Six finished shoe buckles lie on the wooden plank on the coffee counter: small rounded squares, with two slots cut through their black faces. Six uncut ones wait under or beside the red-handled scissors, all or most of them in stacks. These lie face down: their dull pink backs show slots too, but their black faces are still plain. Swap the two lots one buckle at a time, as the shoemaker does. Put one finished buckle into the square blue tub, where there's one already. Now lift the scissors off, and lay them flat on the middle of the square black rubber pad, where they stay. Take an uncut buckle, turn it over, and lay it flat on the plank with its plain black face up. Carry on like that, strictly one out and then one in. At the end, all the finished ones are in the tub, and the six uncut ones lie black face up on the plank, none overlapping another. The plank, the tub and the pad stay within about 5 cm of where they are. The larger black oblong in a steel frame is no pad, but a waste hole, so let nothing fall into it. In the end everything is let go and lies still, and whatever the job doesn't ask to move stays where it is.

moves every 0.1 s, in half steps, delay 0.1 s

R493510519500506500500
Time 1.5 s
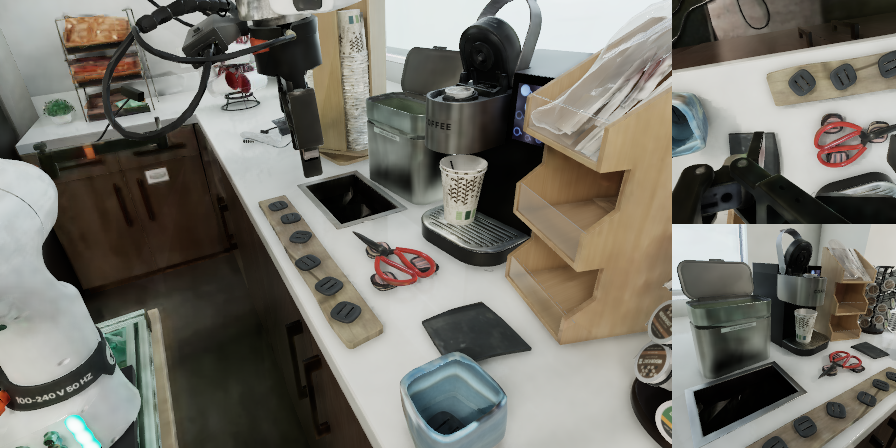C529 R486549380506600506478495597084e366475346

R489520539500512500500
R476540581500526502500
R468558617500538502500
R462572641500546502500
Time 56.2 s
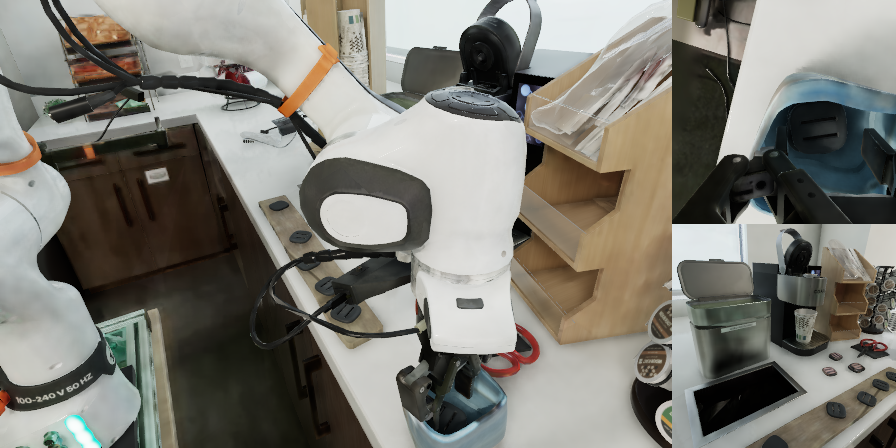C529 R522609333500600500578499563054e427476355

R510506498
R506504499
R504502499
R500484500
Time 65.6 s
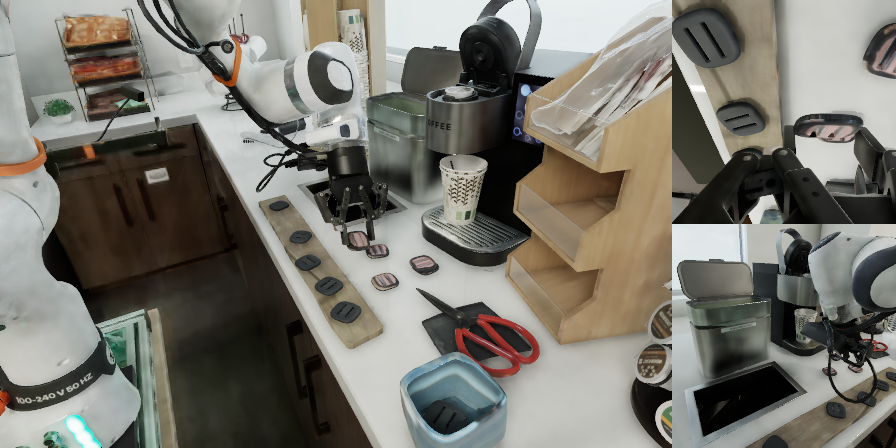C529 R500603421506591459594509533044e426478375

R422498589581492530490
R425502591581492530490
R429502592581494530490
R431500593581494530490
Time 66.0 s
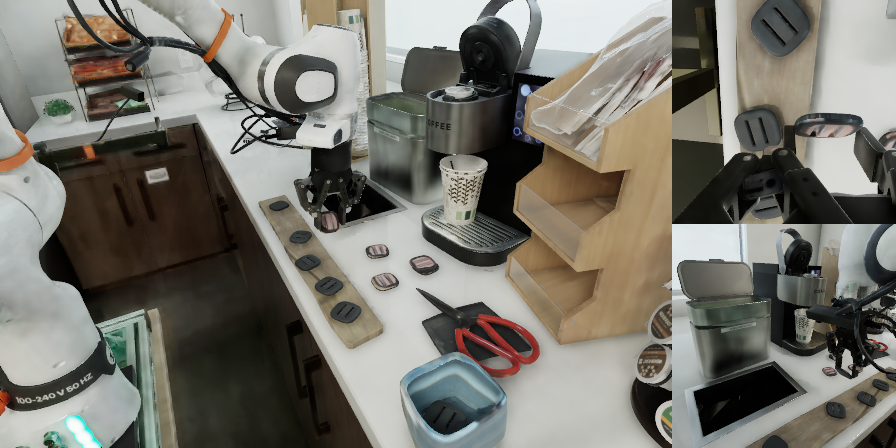C529 R486602436487599500590512541044e416473371

R436500595579494531490
R438502594578496529490
R438502596579496531490
R434504599579494535490
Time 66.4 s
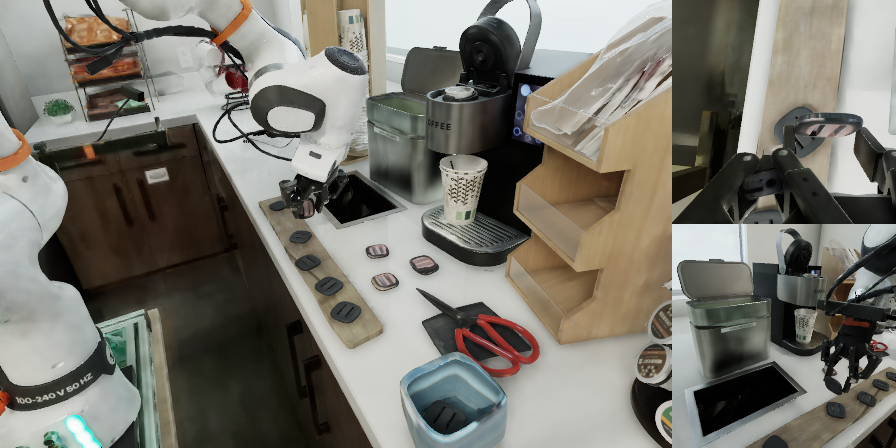C529 R473602451469587539587508549044e416473371

R436504599575494535490
R442506598573494536490
R456512585562496532490
R471514574554496527490
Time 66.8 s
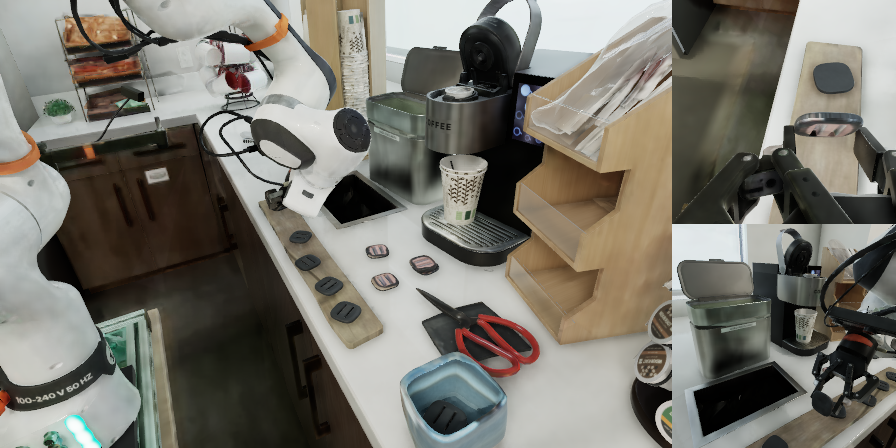C529 R461601464455560566583502555044e424476371

R491526554536500520490
R505538540523502514490
R513546528512502510490
R516548522508502509490
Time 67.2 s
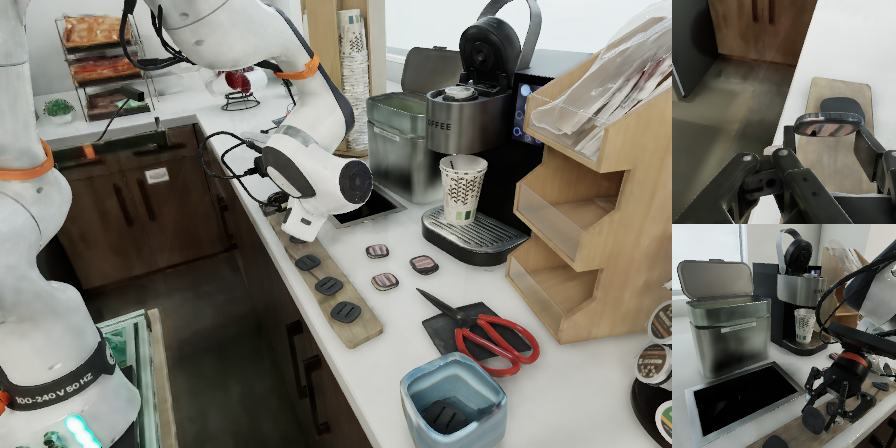C529 R456605469449544574582498558044e435482372

R517540517503504508490
R521534515501504506490
R520526511501506504490
R522520508
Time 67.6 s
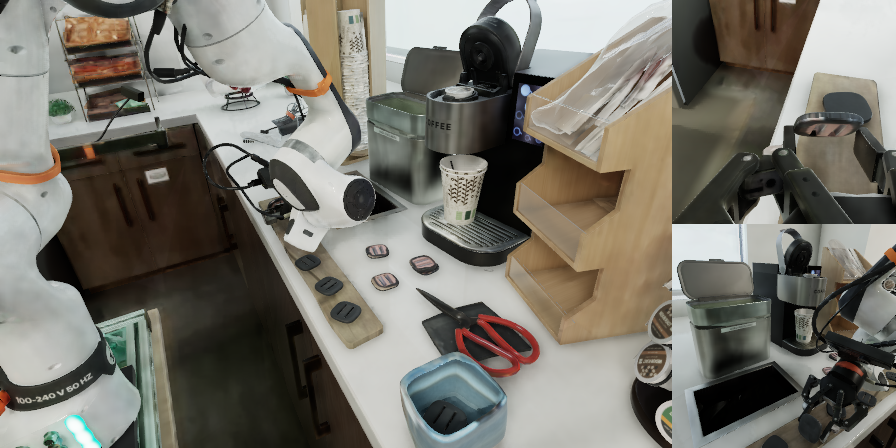C529 R456609471447541575581499558044e441485373

R519516507
R519514507498506502490
R520514509498506502490
R520514509498506502490
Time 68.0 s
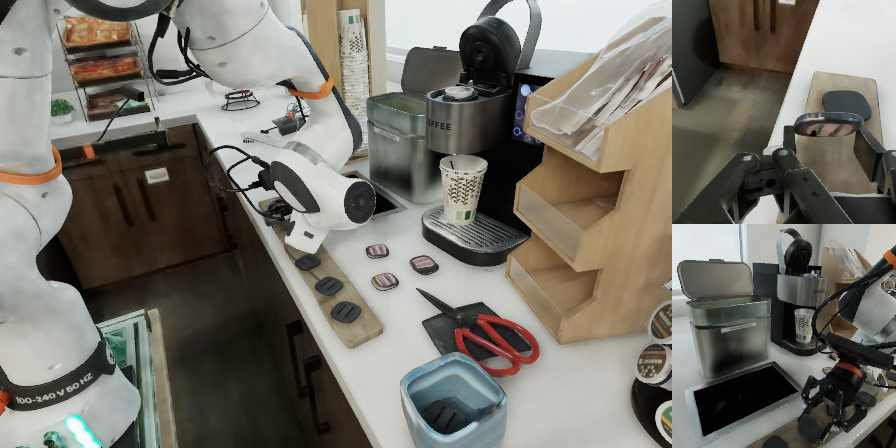C529 R456610471448540575582498558044e442486373

R516514507
R511512504
R505508503
R501502504
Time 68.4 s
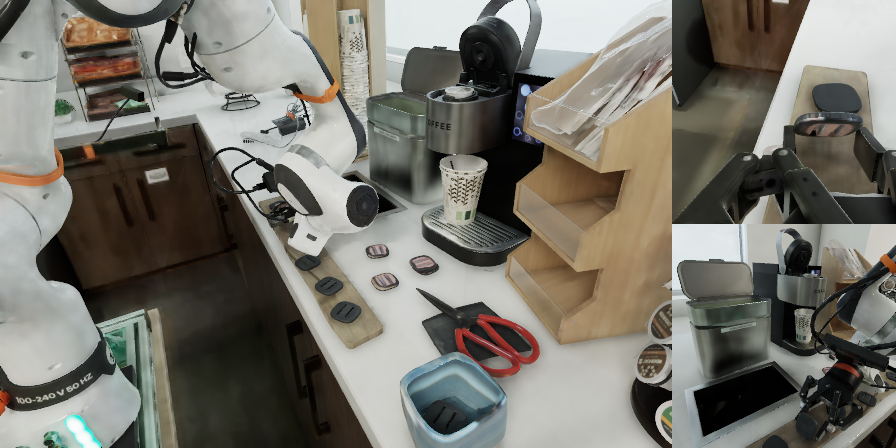C529 R458612472449540576583499556044e443487373

hold
R498498502
R496498501
hold
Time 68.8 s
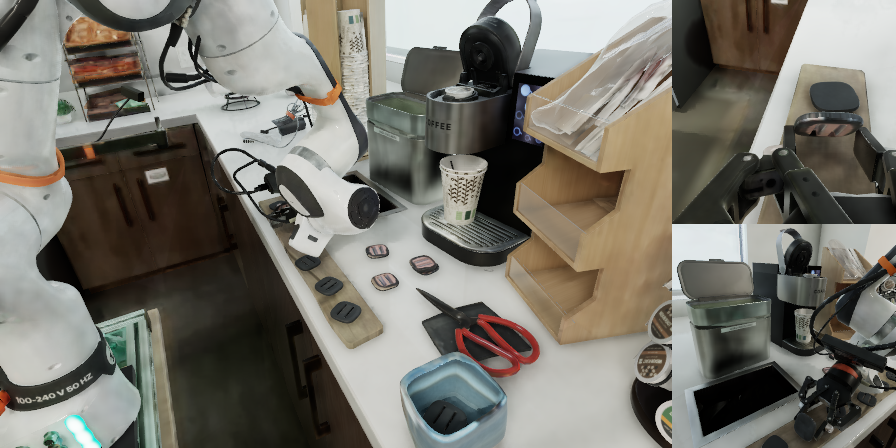C529 R458612472449540576583499556044e444488373

hold
R500498498
R499498496
R499496496
R499496496
R500496498
R498496498
R498498498
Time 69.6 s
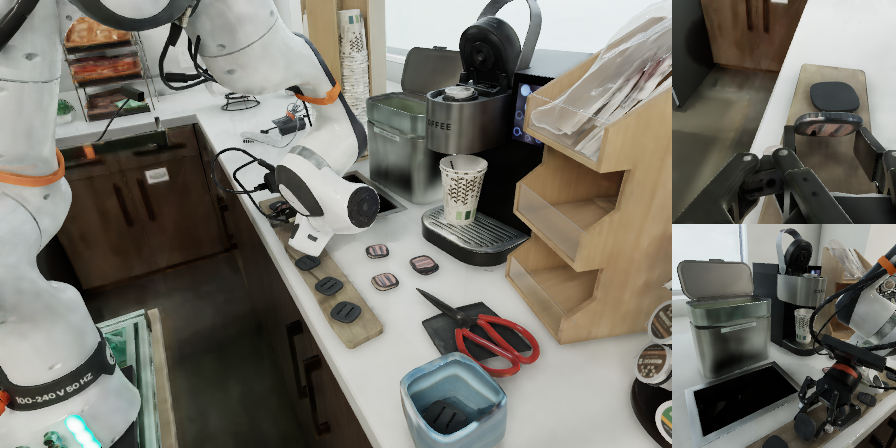C529 R458612472449540576583500556044e444488374

R497498496
R497500496
R497500496
R495500497
R498500498
hold
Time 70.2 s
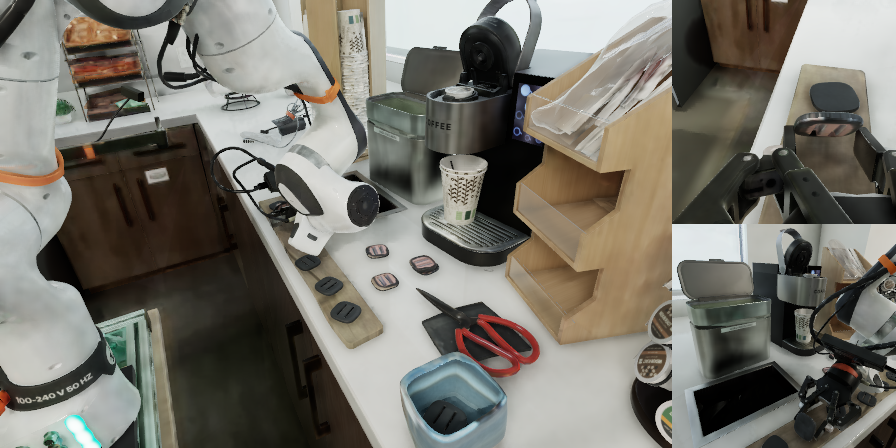C529 R458612472449541576583500556044e443487374

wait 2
R500502500
R500506500
R500506500500498500514
R500506500500498500513
R498504500500498500513
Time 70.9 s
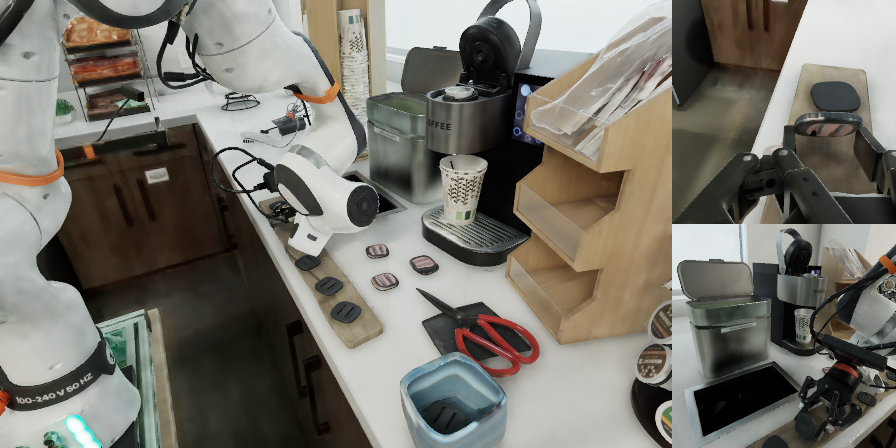C529 R458612472449541576583500556047e443487374

R500504500500498500507
R500504500
R500504500
hold
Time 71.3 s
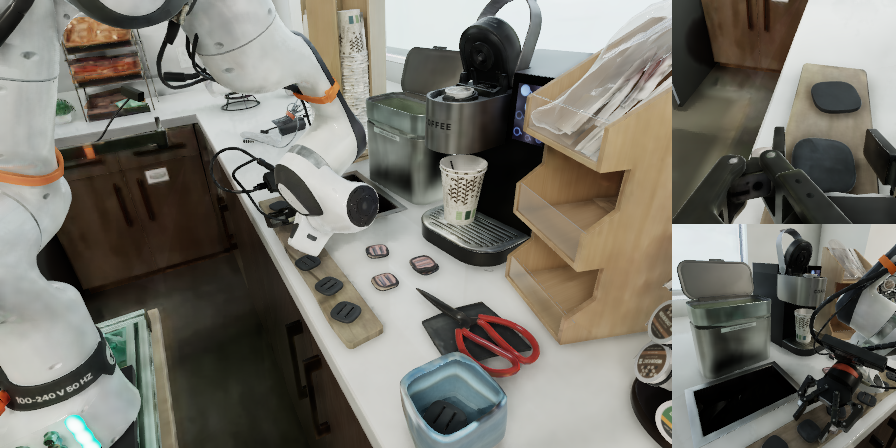C529 R458612472449541576583500556057e443487374

hold
hold
hold
hold
R500492502
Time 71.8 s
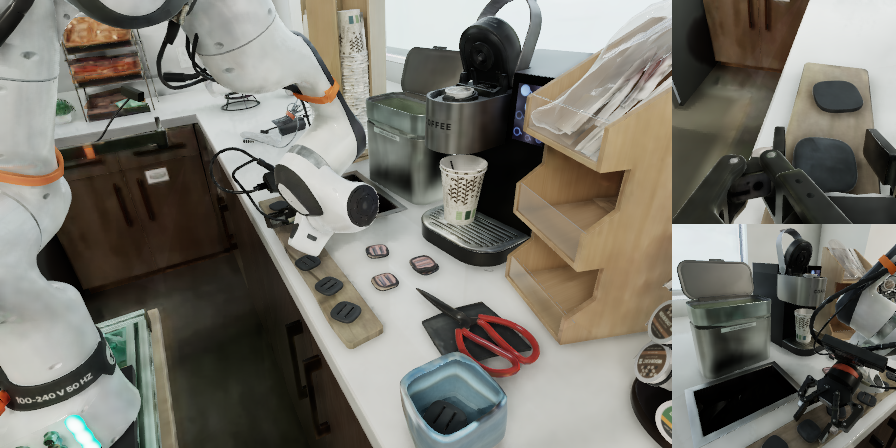C529 R458612472449541575583500556057e443487374

R502480502
R505460495495496493528
R508440488489492486528
R514436473476482470526
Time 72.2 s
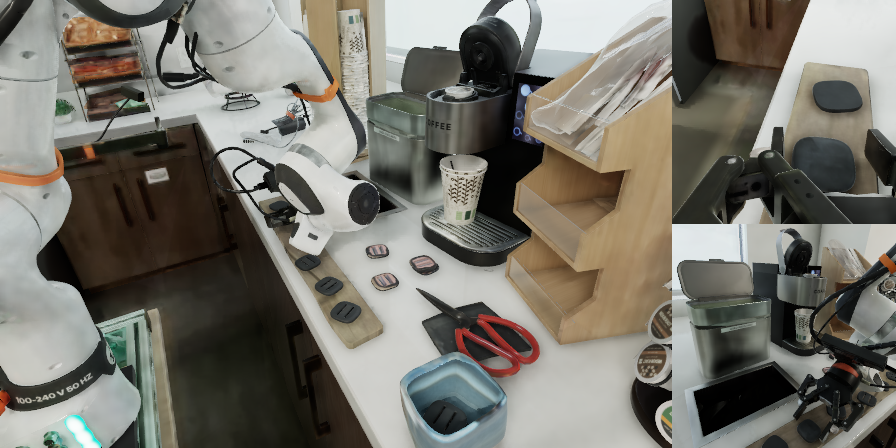C529 R458611471448542574582499557063e442486374

R515438461464474456517
R520456450455470443508
R523470445452468435500
R522484439451468431500
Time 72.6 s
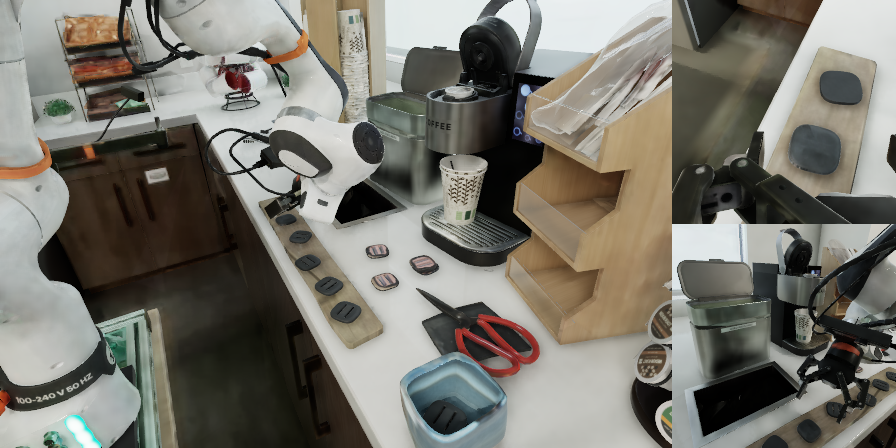C529 R462605466449564558571493570084e430479373

R521496433449468432500
R520502429450468434500
R522506429452466433500
R523510433456468437500
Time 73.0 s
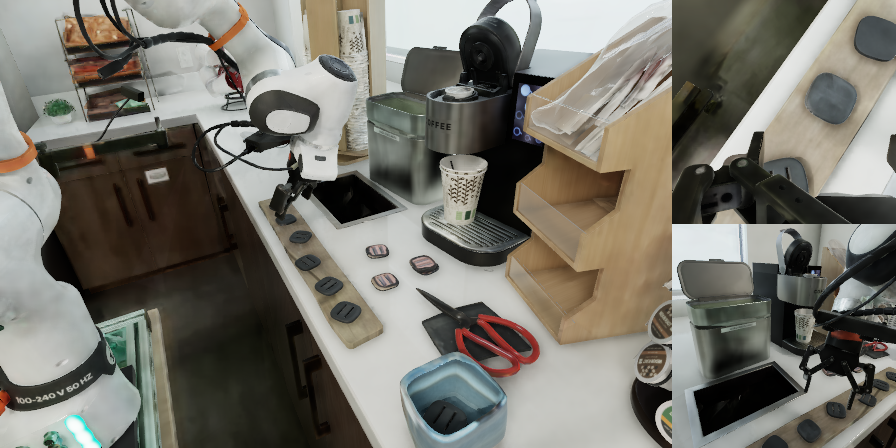C529 R466605458468590529553492584084e418475374

R521514437459470440500
R513528449469476453500
R507540462477482463500
R502546475488490478500
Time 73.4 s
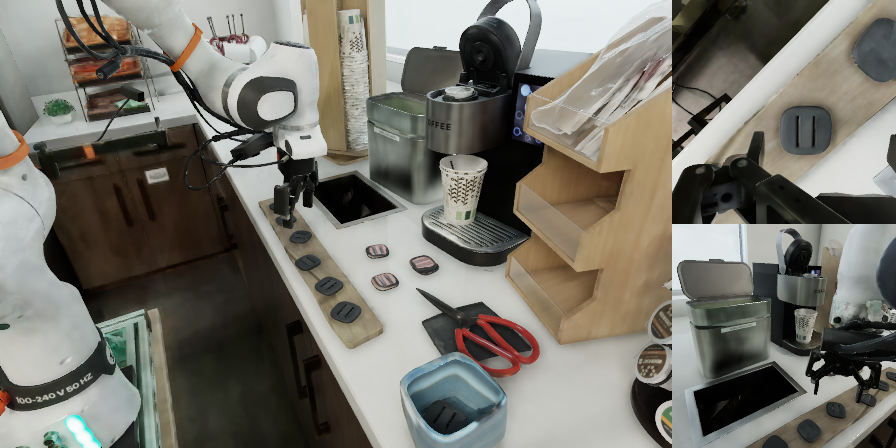C529 R470608450493600505537498593084e413473374

R498550486494496489500
R497544494
R498536500
R498524502
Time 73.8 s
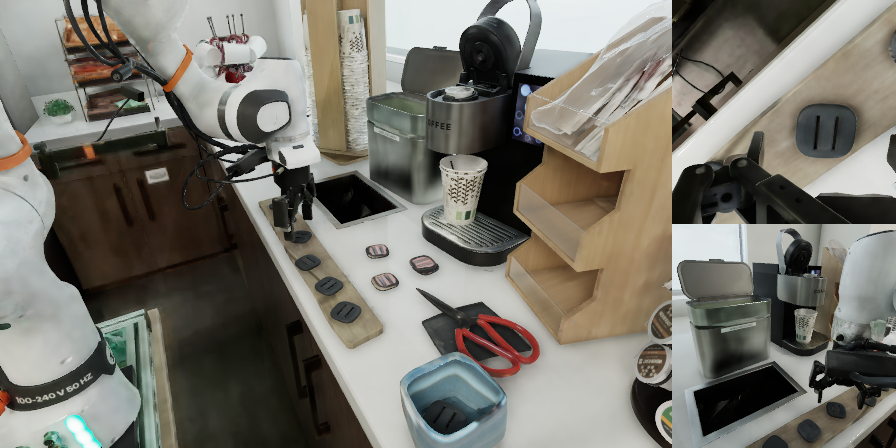C529 R470614447500600500534500594084e414474375

R500514502
R500506500
hold
hold
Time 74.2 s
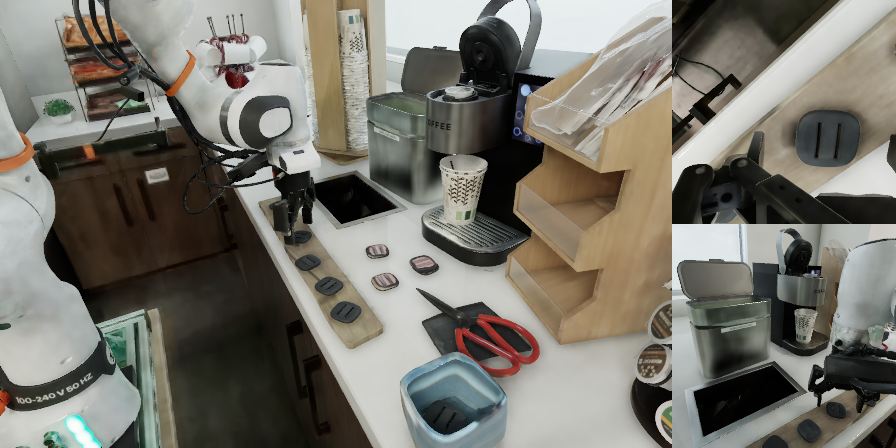C529 R470615447500600500534501594084e416474376

hold
hold
R500504498
R500504498
hold
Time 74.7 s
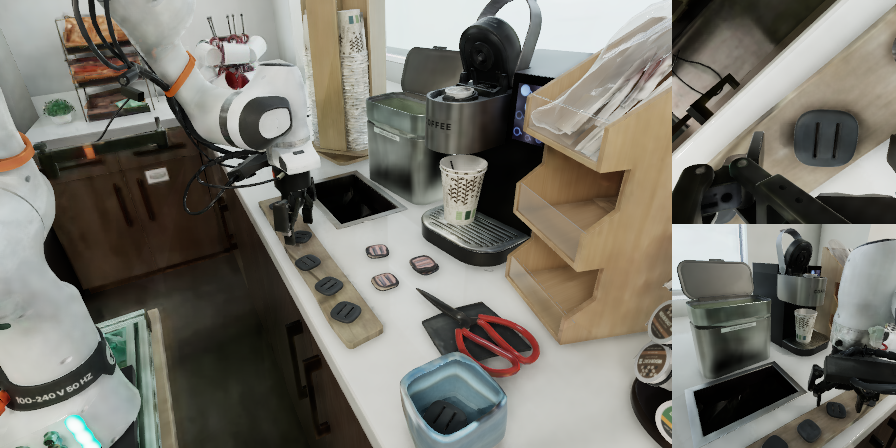C529 R470616448500600500535500594084e416474376

hold
hold
hold
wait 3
R498500502500500500460
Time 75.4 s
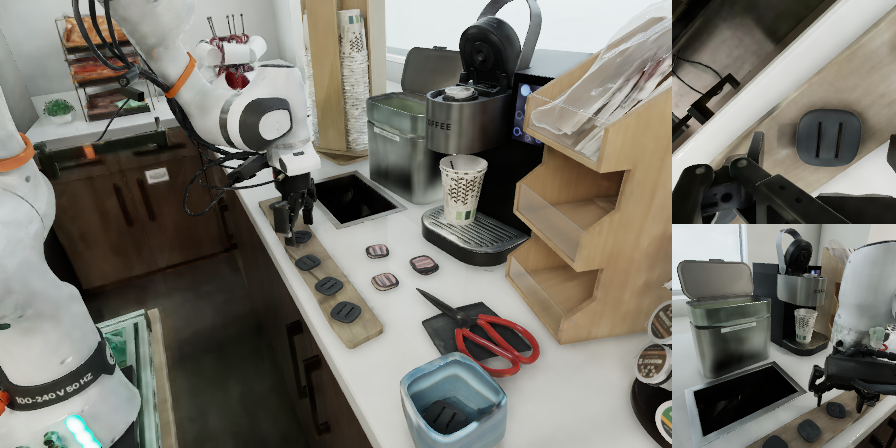C529 R470616447500600500535500594084e416474376

R498500502500500500460
R498500500500500500460
R500500500500500500460
R500500500500500500460
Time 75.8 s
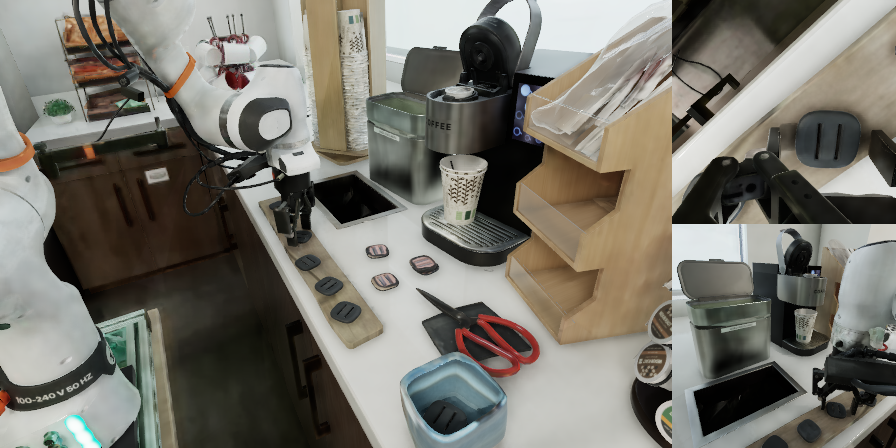C529 R470616447500600500535500594059e416474376

R500500500500500500460
R500500500500500500460
R500500500500500500460
R500500500500500500460
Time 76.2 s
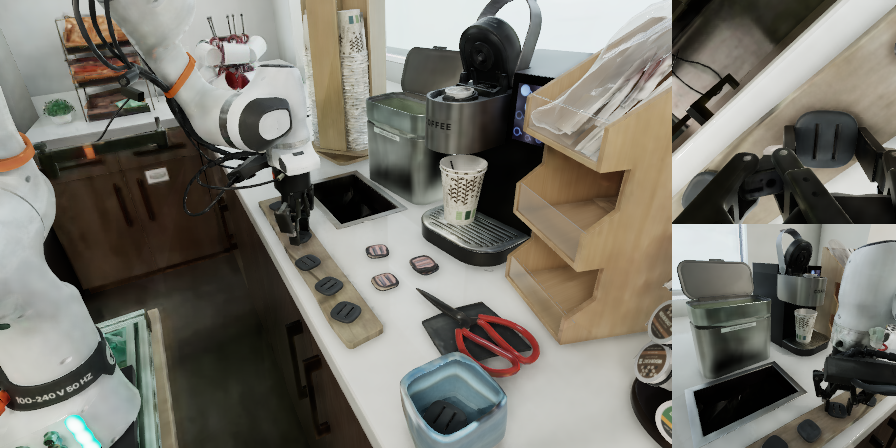C529 R470616448500600500535500594044e416474376

R500500500500500500460
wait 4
R500490500
R500478500
R506456487
R512434476500504500490
R529414432500510500490
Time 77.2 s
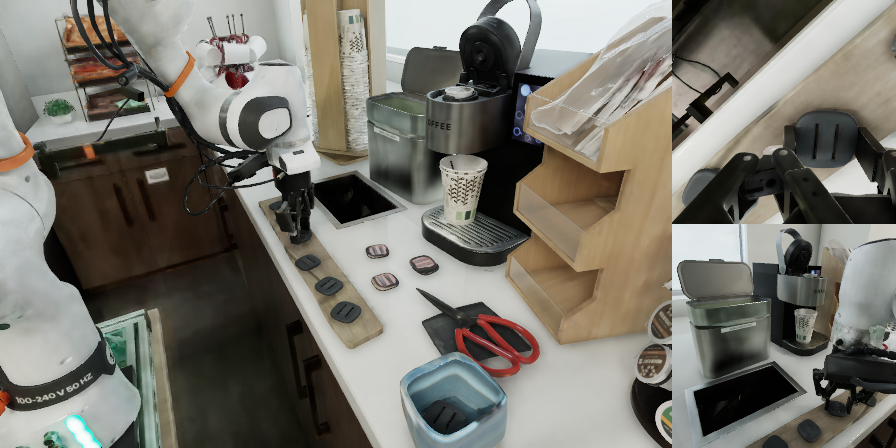C529 R471615447501600501535499594044e415474375

R542402393500514502490
R555400354500518502490
R559402331500520502490
R556418325500522502490
